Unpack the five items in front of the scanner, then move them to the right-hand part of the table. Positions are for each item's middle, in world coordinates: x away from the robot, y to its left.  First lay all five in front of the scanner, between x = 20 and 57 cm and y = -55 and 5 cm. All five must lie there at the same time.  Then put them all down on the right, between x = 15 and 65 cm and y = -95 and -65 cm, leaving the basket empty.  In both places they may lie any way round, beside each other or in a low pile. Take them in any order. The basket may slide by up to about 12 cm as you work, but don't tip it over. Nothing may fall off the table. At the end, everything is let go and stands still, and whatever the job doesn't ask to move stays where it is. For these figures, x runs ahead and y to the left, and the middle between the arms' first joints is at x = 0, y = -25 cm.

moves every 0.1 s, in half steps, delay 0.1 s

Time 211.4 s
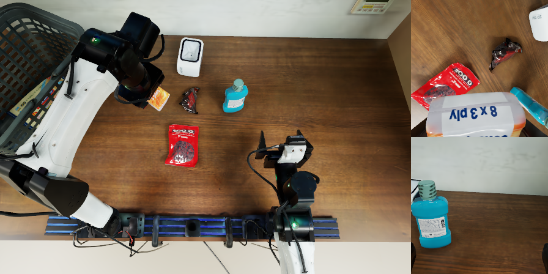C568 R554665321499508600600497501096 L469648340508597525555475580050

L548576489478492501490
L554578489480492501490
L567586482478494499490
L547578485478492503490
L545580484478492503490
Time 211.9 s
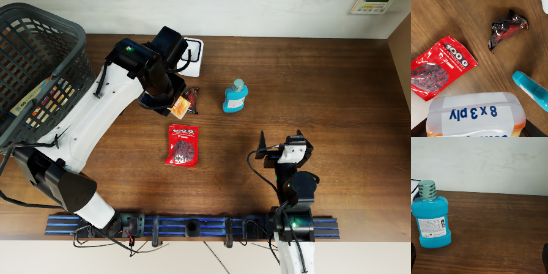C568 R554665321499508600600497501096 L482655337512598518555479581050

L551582483478492503490
L561590479476492503490
L543582482478492505490
L541584482480492505490
L545586480480492503490
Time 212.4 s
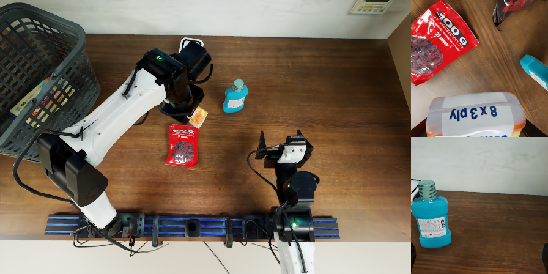C568 R554665321499508600600497501096 L492662334514598512554482582050

L555598475478492503490
L537588476478492507490
L533592476476492507490
L535596476478492507490
L543610472476492507490
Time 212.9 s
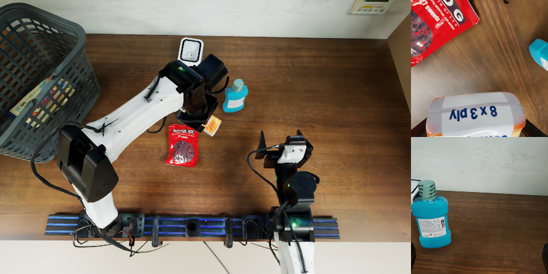C568 R554665321499508600600497501096 L502671331518598507553484584050

L529598472478492509490
L521600475478492509490
L519606477478492509490
L521618475477492511490
L511608471477494513490
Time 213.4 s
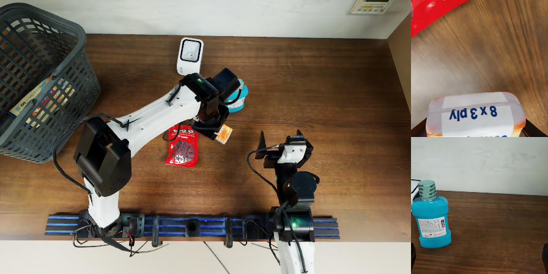C568 R554665321499508600600497501096 L511683328520598501551489585050

L501600476481492513490
L493590482485492511490
L489590483485494511490
L487588481483494513490
L487582481485496513490
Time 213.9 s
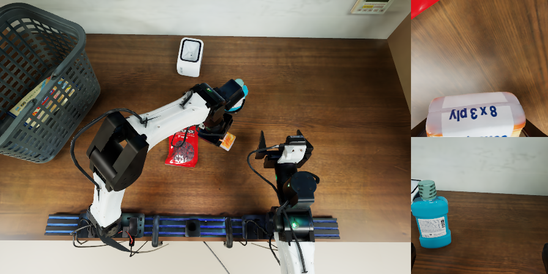C568 R554665321499508600600497501096 L514694326519598496550494586050

L487574483487496513490
L485570481487496513490
L483570483487496513490
L483570483487494513490
L483572483487496513490
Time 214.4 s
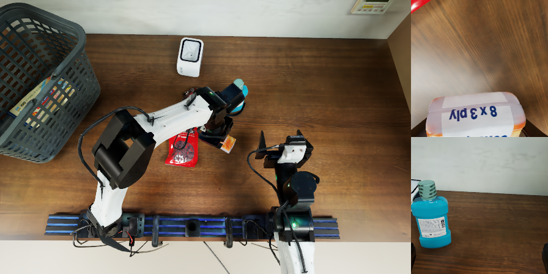C568 R554665321499508600600497501096 L515698326519598495550495587050

L483566483487496513490
L481560481487496511490
L481554483489496511490
L481552483489496511490
L481548485489496511490
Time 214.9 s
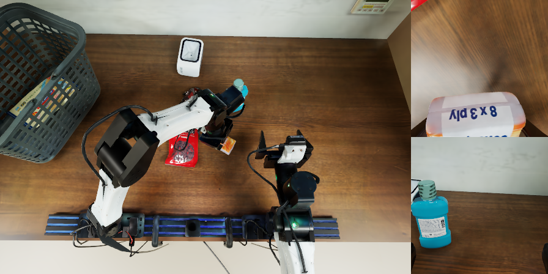C568 R554665321499508600600497501096 L515701326519598493550496587050

L481548485489496513490
L483542487491496511490
L488526493494498506490
L494510496
hold
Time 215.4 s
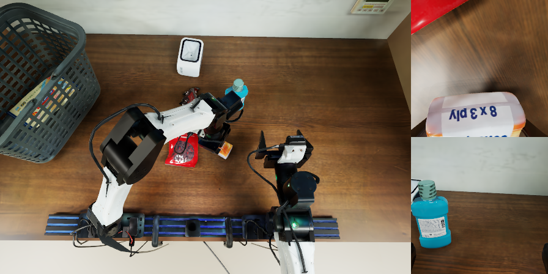C568 R554665321499508600600497501096 L513706323514598489548503587050

hold
L500500502500500500527
L500500502500500500527
L500500502500500500522
hold
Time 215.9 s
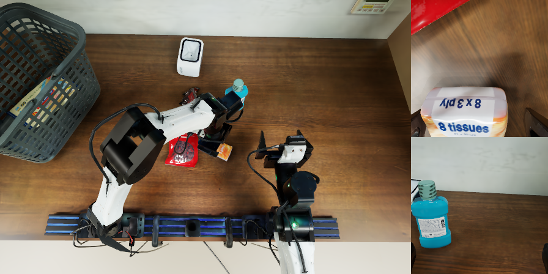C568 R554665321499508600600497501096 L513706323514598489548503587075

hold
hold
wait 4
L496470504502500500520
L490444507502502500521
L475404521510510499510
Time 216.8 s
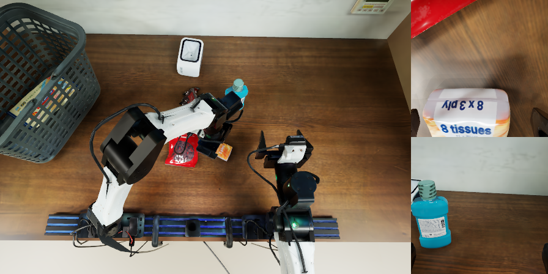C568 R554665321499508600600497501096 L511706322511598486548507587095

L464370542522520497500
L443350559530528494500
L430344570536532494500
L416358571534532500500
L405372565532534504500
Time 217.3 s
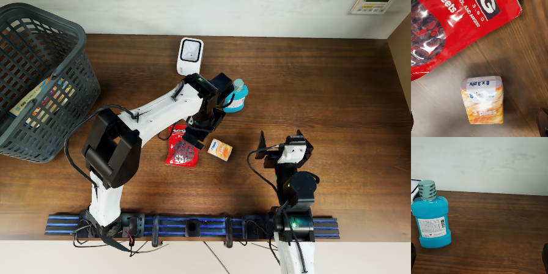C568 R554665321499508600600497501096 L502687327508599490558503582095

L399380563532534506500
L393382560534534506500
L389380558534534508500
L385380554535536510500
L382382550535536510500
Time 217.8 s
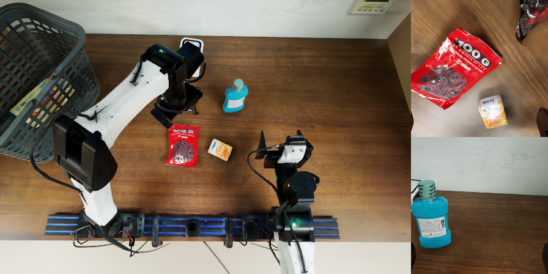C568 R554665321499508600600497501096 L482669337503600501570497571095

L380386544535536512500
L376386539533534514500
L376386535533534516500
L374388533533534518500
L371392529533534520500
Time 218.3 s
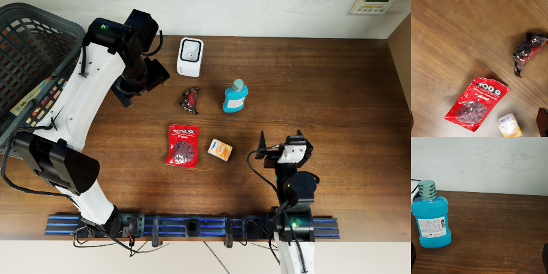C568 R554665321499508600600497501096 L459652346498599516581492558095

L383402520529532520500
L398412511527528519500
L410420509525526519500
L434434501519520515500
L432436500519518515500
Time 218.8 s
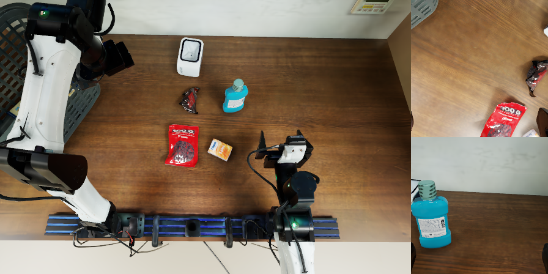C568 R554665321499508600600497501096 L438641351494596528589493545095

L426436502521518515500
L412432505521518517500
L436438501519516513500
L438442503519520513500
L432450504517520515500
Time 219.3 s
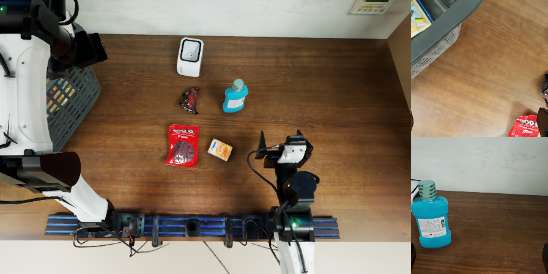C568 R554665321499508600600497501096 L425633354490593536592496538095

L416448508519520517500
L438454507517518513500
L440462507513520513500
L433470514511524515500
L417472516513524517500
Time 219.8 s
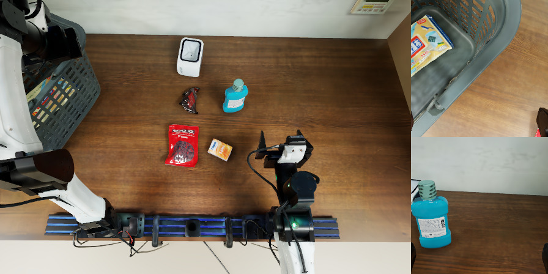C568 R554665321499508600600497501096 L411628355487589543595500530095

L439476511511520515500
L440484509507524516500
L435488513507526516500
L417494516509526518500
L439494511507522516500
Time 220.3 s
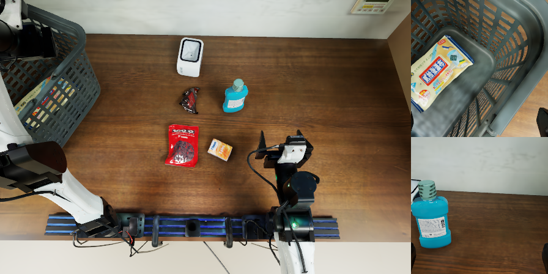C568 R554665321499508600600497501096 L393628359484586548598507519095

L446504511503526514500
L445514513501530514500
L429526516501530514500
L446516509503524512500
L456524506499526512500
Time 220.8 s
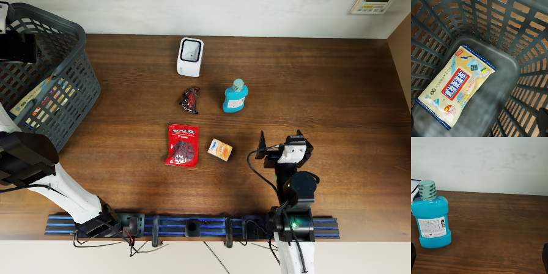C568 R554665321499508600600497501096 L382633361485585550599513507095

L460540506497530510500
L448562507492532508500
L460556502490524507500
L470560502490526507500
L476560501492528506500
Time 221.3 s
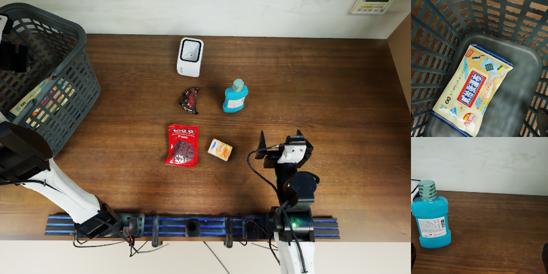C568 R554665321499508600600497501096 L372642363487586549598518493095

L470574500488530507500
L474560495490524505500
L482566495490524505500
L486568495490526505500
L486580493488528505500
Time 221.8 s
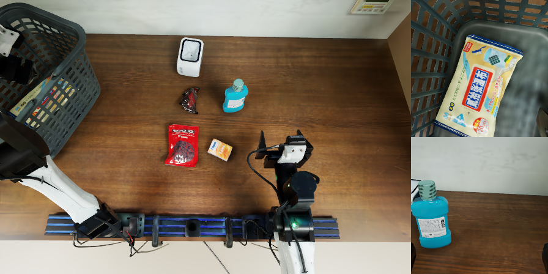C568 R554665321499508600600497501096 L368655364491589545595521477095

L488562493490522503500
L489566491488522503500
L492570492490524505500
L491580490488526505500
L493570486488520503500
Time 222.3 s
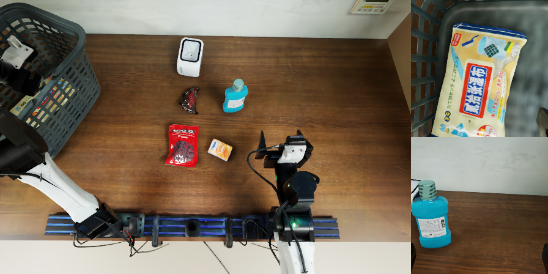C568 R554665321499508600600497501096 L367671363496592539590520461095

L491560486490518503500
L491548488492516504500
L491544488492514504500
L491542486492512502500
L491536486494510502500
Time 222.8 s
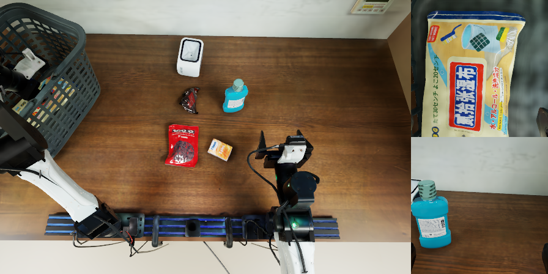C568 R554665321499508600600497501096 L367680363499594534586519452095

L491530488496508502500
L491526488496508502500
L491524488496506502500
L491526488494506502500
L491526486494506502500
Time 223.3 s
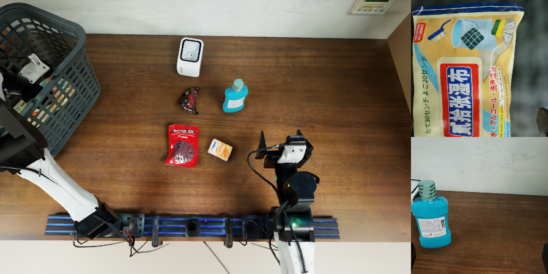C568 R554665321499508600600497501096 L366685362500595533583518447095

L491520488496504502500
L491514488
L491508490
L493508490
L493506490
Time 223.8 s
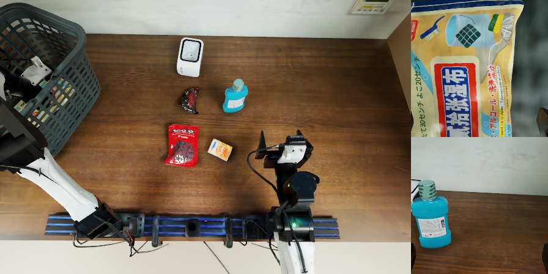C568 R554665321499508600600497501096 L366687362500595531581518445095

L491506490
L493504490
L496502494
hold
hold
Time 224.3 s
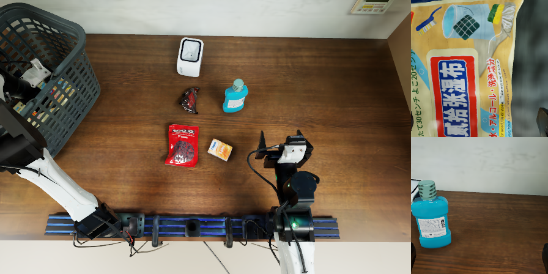C568 R554665321499508600600497501096 L365688361500595530582518445095

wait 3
L492518504500494500500
L486536507500488500500
L486548503498486498500
L494556496496488496500
L498548494496490496500
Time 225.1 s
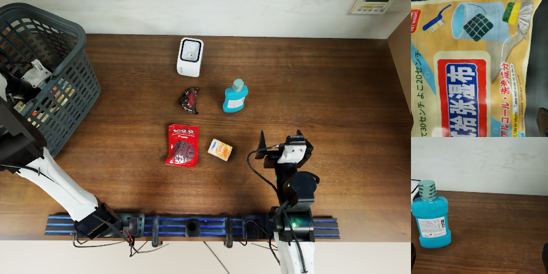C568 R554665321499508600600497501096 L363692362497595532582521447095

L500538494496492496500
L500530496498494496500
L500530496498496496500
L502532496496496496500
L502534494496496496500
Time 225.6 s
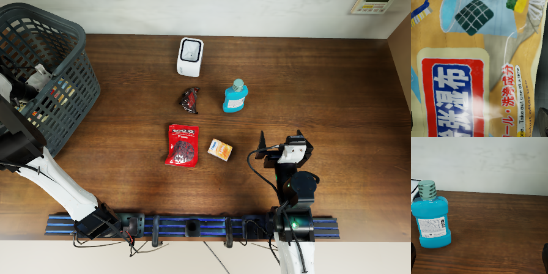C568 R554665321499508600600497501096 L363696362496595532583521449095

L502538494496496496500
L504536494494496494500
L508532492494496492500
L507532490494496492500
L507532490494496492500
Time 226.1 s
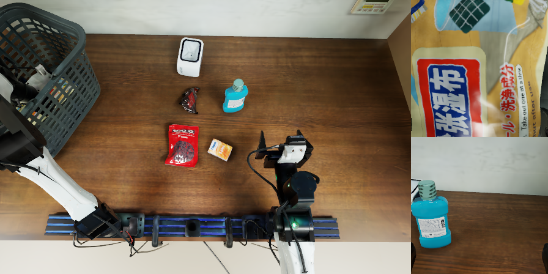C568 R554665321499508600600497501096 L362697363495594534583523450095

L507532490494496492500
L507532490494496492500
L508532492494496492500
L507530490494498492500
L507530490494498492500
L509530489494498492500
L509530489494498494495
L509530489494498492495
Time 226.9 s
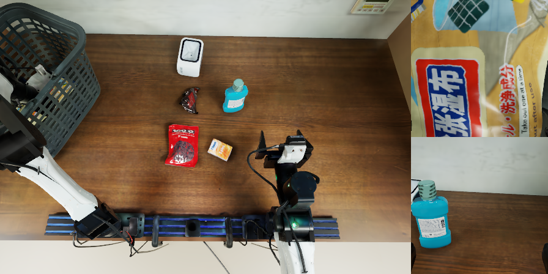C568 R554665321499508600600497501096 L362698363495594534584523450095

L509530489492498492491
L511528487492498492491
L510528491494498494491
L509528489492498494491
L509530487492500494491
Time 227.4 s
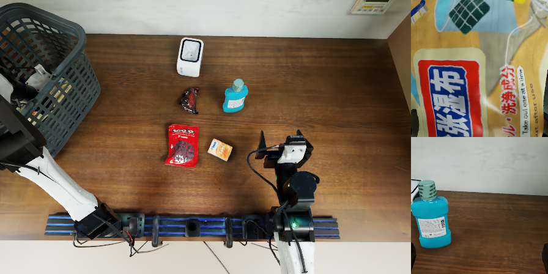C568 R554665321499508600600497501096 L362697364495594535584523451084

L509530487490500495491
L507532488490500495491
L505530488490500497491
L503530488492500496495
L503530488492500496495
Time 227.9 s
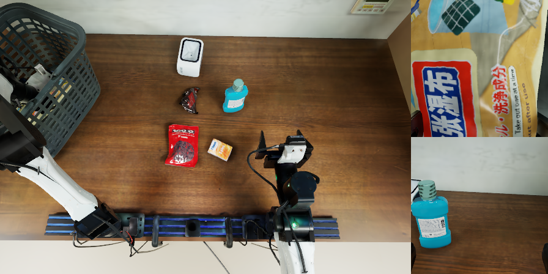C568 R554665321499508600600497501096 L362697364496594535584522451077

L505530488490500497495
L505530488490500497505
L503530488492500496500
L503528488492500496500
L505530488490500497500
L505530488490500497500
L503530488492500496500
L503528488492500496500
L507502486490498495500
L511474481490498493500
L517428475491496490500
L517386477498494492500
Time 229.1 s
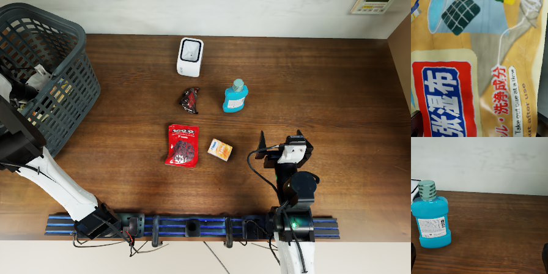C568 R554665321499508600600497501096 L364696361499595530585516450077

L509346483508494498500
L494356508518494507500
L487326517529494513500
L491346519529496513500
L494322508533498514500
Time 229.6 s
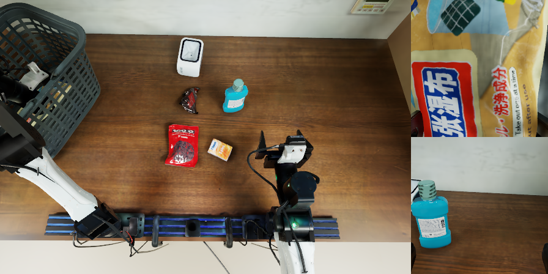C568 R554665321499508600600497501096 L368686353508598519588503453077

L495346512531498514500
L500322502533498516500
L500348508531498516500
L502324500533498520500
L502348502531500518500
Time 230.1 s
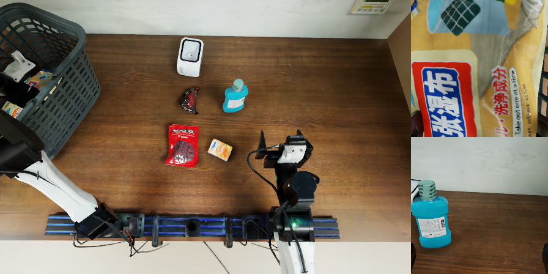C568 R554665321499508600600497501096 L368671352505597523589506454077

L504324494535498522500
L506350496531498518500
L512326493535498526500
L514352495531500524500
L519328489534500528500
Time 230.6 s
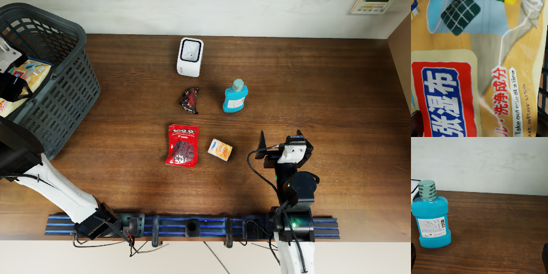C568 R554665321499508600600497501096 L368654350499595530589514457077

L518354491529500526500
L534334496534500534500
L554322499536498540500
L552342499532500534500
L580342504536498534500
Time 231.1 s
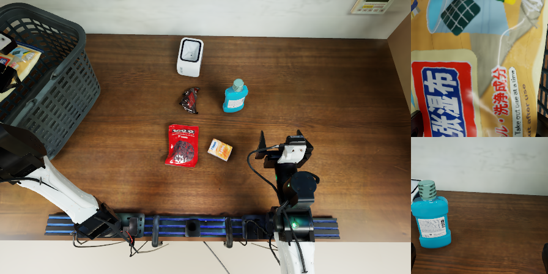C568 R554665321499508600600497501096 L371640350489592537587527459077

L598350507534496532500
L580376502529496526500
L578392496527494519500
L573406486525492515500
L583408484525490513500
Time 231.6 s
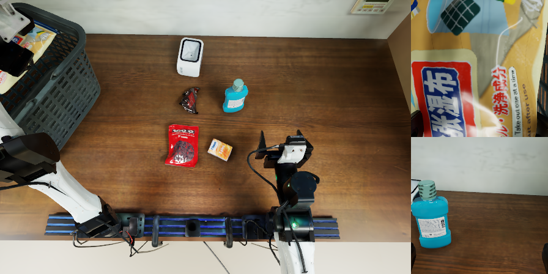C568 R554665321499508600600497501096 L386628355480588544583539460077

L577412482527494511500
L577424472522492507500
L578436468518492503500
L587442469518492501500
L571444470518494501500
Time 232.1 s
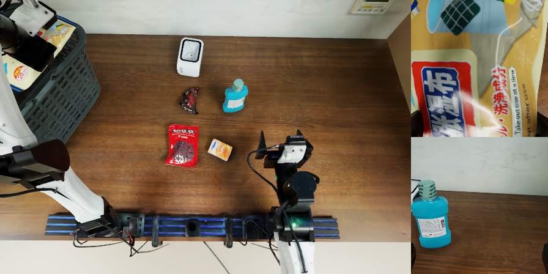C568 R554665321499508600600497501096 L401624355478586545583541462077

L568448462516492499500
L570454456516490499500
L584458454514490497500
L564454461518492499500
L558460459518490497500
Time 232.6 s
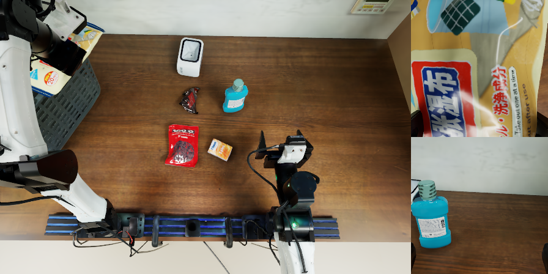C568 R554665321499508600600497501096 L418626352481589542585536462077

L558472455516488497500
L570478456516488497500
L552470463518490497500
L544478466520486497500
L540490466520486497500
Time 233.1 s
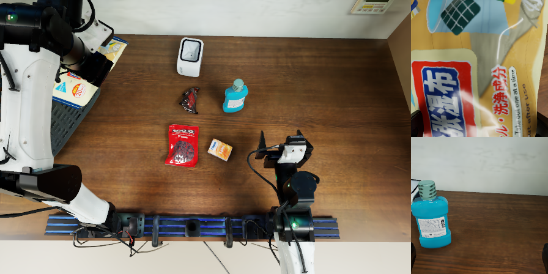C568 R554665321499508600600497501096 L431632347483591538588532464077

L550502459518486497500
L536490466518488497500
L526496471518486497500
L523504475518484497500
L528518470516486497500
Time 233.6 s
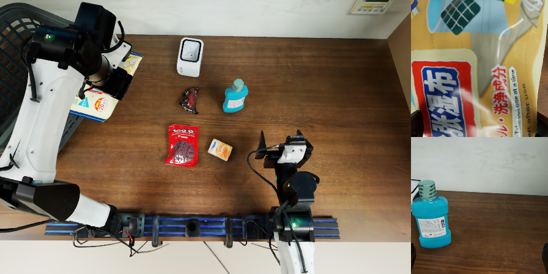C568 R554665321499508600600497501096 L441643342482592535590529469077

L521502477518488497500
L515506479518486497500
L509514483518486497500
L513526481516486499500
L509510485514488499500
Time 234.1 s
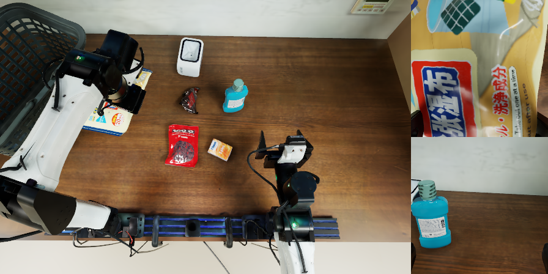C568 R554665321499508600600497501096 L445657338481593531593527474077

L505512488516488499500
L504518492518486497500
L503534488514486499500
L503514490514488499500
L502512494516488499500
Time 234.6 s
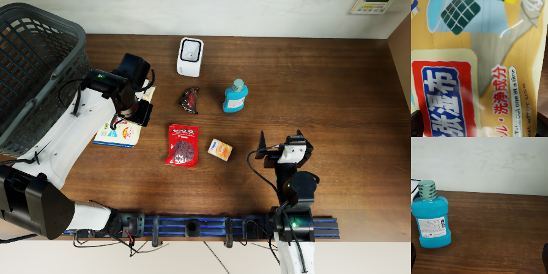C568 R554665321499508600600497501096 L447670335480594527595526480077

L502520498516488499500
L500536494514486499500
L500518496514490499500
L500522498514490499500
L502530502514488499500
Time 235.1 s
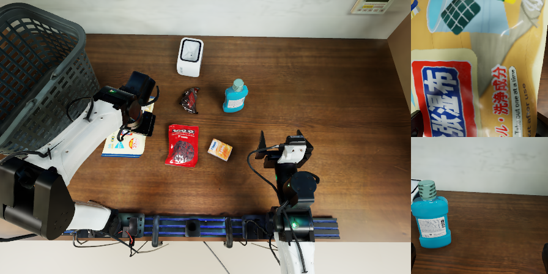C568 R554665321499508600600497501096 L447683332479595525596524488077

L502542498512488499500
L502530498510490501500
L502526500508492502500
L504518506510494501500
L505514510512494501500
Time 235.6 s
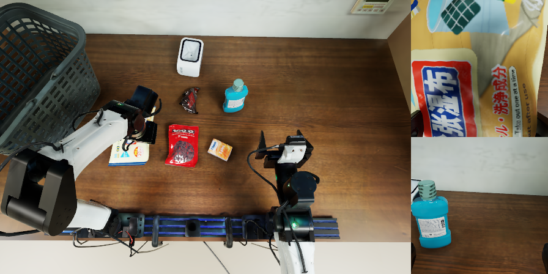C568 R554665321499508600600497501096 L446696329479595523597523495077

L504510508510496501500
L505504510510498501500
L505498512512498501500
L505494514512498501500
L505494514510498501500
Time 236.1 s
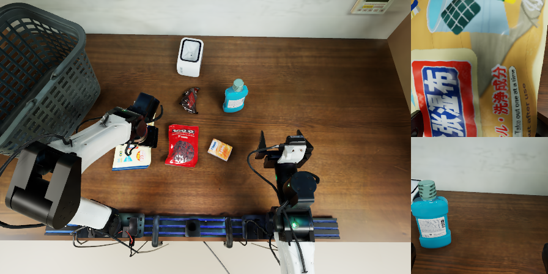C568 R554665321499508600600497501096 L446702328479595522597522498077

L505494514510500501500
L505494514510500501500
L507490514512500501500
L507486514510500501500
L507486510508502502500
